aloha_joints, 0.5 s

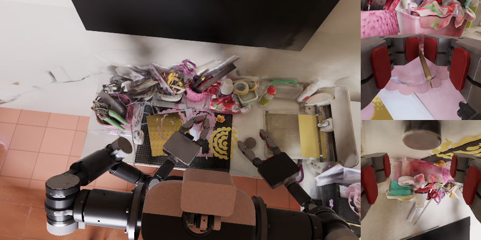R joints -147 63 -108 126 -63 0 58, 386 -260 50, 76 48 -43, -54 84 -1, 106. L joints -125 -106 47 51 -140 72 -136, 462 -34 47, 85 -49 -21, -50 -87 1, 12. Camera 6 58 1296, 33 2 -94, 11 -99 1
[-2.175, -1.846, 0.817, 0.884, -2.447, 1.257, -2.373, 0.11, -2.572, 1.098, -1.891, 2.201, -1.091, -0.007, 1.016, 1.00]

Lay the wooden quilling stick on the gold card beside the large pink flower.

[-2.218, -1.833, 0.792, 0.988, -2.471, 1.303, -2.309, 0.10, -2.572, 1.098, -1.891, 2.201, -1.091, -0.007, 1.016, 1.00]
